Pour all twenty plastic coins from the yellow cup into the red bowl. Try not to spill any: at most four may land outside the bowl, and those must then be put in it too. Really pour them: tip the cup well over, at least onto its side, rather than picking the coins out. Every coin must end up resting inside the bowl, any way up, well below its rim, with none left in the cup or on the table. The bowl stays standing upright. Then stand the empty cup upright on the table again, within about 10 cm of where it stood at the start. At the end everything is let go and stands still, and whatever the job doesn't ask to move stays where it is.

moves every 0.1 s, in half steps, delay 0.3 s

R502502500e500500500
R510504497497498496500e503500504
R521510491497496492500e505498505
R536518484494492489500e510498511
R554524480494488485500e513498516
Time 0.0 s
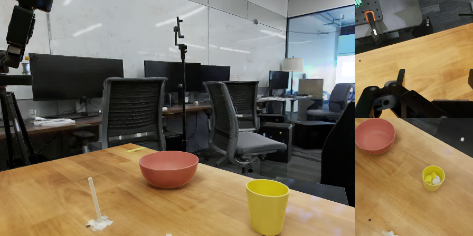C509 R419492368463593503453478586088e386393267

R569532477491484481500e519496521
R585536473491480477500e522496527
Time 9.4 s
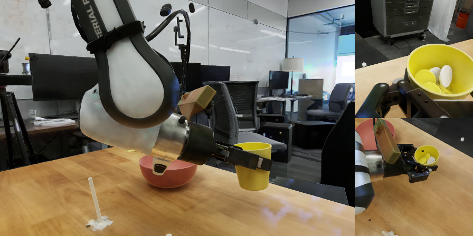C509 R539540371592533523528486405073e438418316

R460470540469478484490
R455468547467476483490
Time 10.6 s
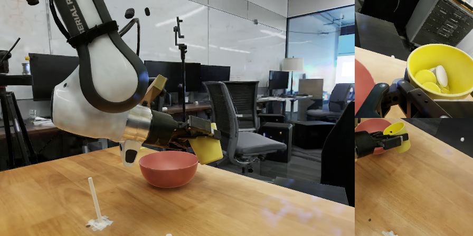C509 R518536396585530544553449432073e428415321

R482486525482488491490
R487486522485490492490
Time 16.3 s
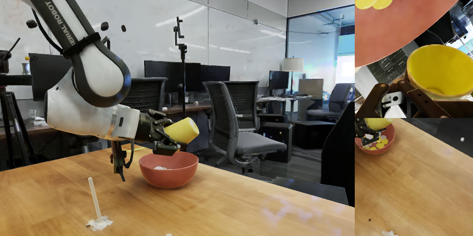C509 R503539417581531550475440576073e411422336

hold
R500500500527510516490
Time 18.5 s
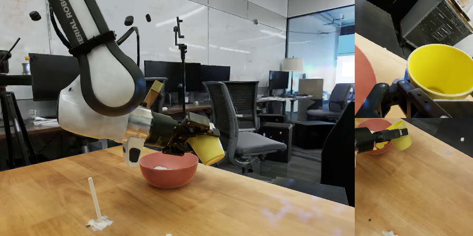C509 R522538396588530536547436439073e427418325

R528482431538522510490
R532486428538524510490
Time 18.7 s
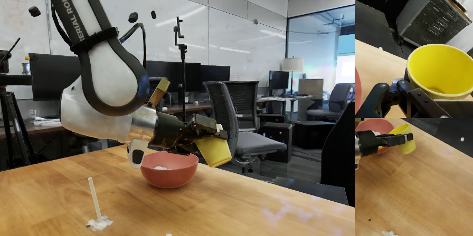C509 R525537391589530533545442432073e429417323

R533488426540524512490
R527490435536522511490
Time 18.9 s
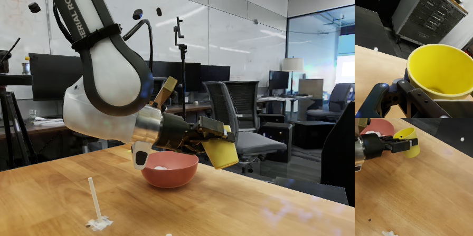C509 R529537385591530530542449425073e430417322

R530498433536522513490
R532506430538524512490
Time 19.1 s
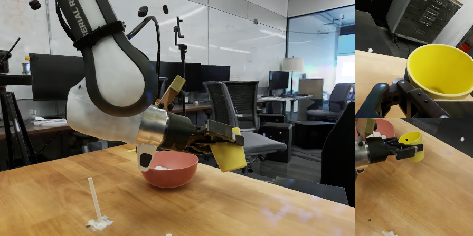C509 R533537380592530526538456419073e432417320

R527506439536520513490
R530522441538522512490
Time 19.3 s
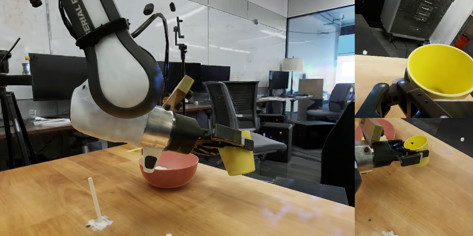C509 R536538375592531523534462414073e433417319

R530536443539524514490
R525540454536520513490
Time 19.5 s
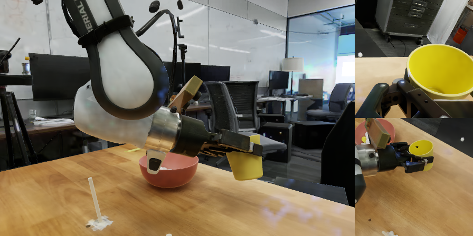C509 R540538370593532520530470409073e435417318

R521554466534520511490
R517560481534520511490
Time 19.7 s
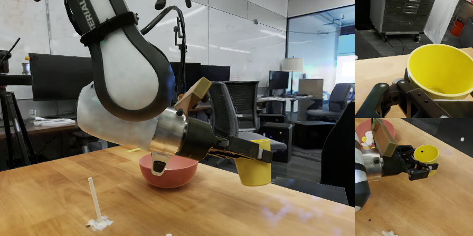C509 R542540365593533517525477406073e437418317

R513560492532518509490
R508546499526514508490
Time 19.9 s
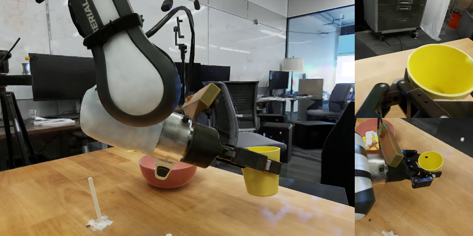C509 R544543360593535514520484403073e439419316

R504540501521510505490
R503534504517508504490
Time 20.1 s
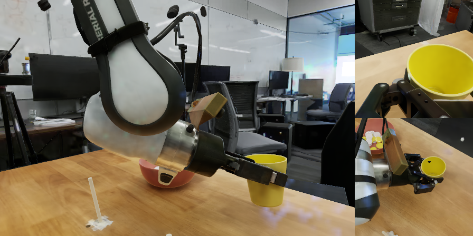C509 R545547359592536513517490402073e441421317

R501532504514508502490
R501528506512506502490
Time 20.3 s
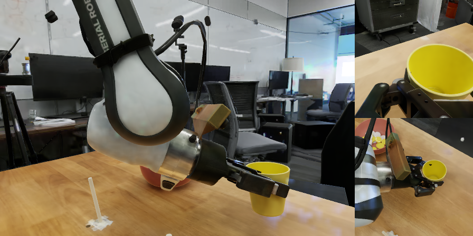C509 R546551358592537512515494401073e443423318

R501524504510506500490
R501522504510506500490
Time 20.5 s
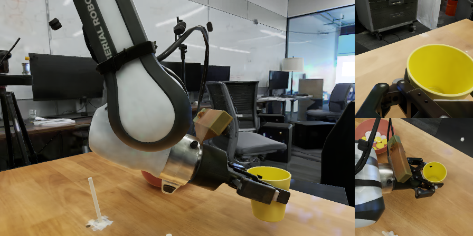C509 R546553358592538512515495401073e444425318

R499520504510506499490
R499520504510506499490
